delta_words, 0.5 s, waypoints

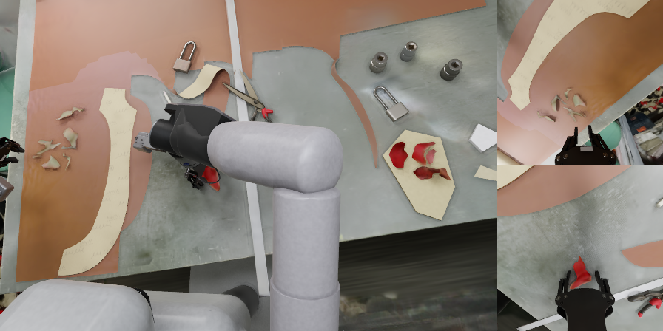R -227 839 239, 0 100 0, 38 0 93, 60. L -724 759 281, 0 96 26, -67 20 -71, 24. Camera 852, -12 95 29, 99 13 0

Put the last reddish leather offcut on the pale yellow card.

R right 0 close 4 L right 1 up 2 away 1 tipaway 0
